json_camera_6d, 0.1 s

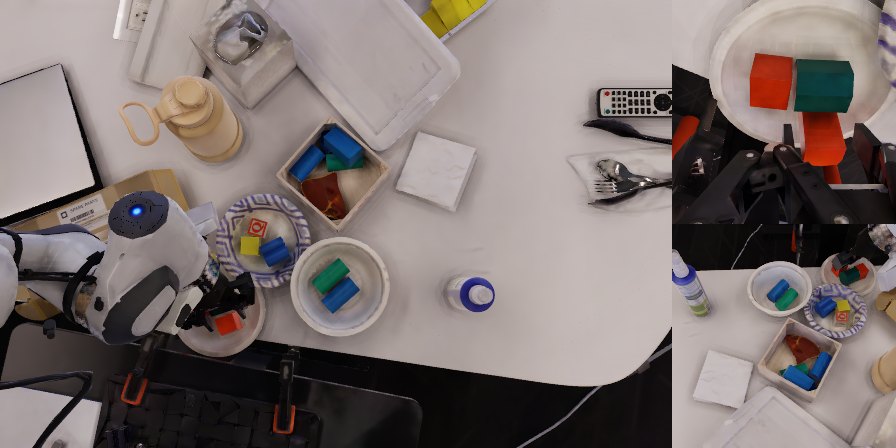R -174 146 1117, 15 46 88, 93 -36 3, 50. Camera 1177, 0 -8 -100
{"arm": {"position": [-0.174, 0.146, 1.117], "rotation": [-0.325, -0.813, 0.483, 0.934, -0.355, 0.030], "gripper": 0.050}}

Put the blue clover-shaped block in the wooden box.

{"arm": {"position": [-0.179, 0.138, 1.090], "rotation": [-0.336, -0.822, 0.460, 0.931, -0.364, 0.029], "gripper": 0.050}}
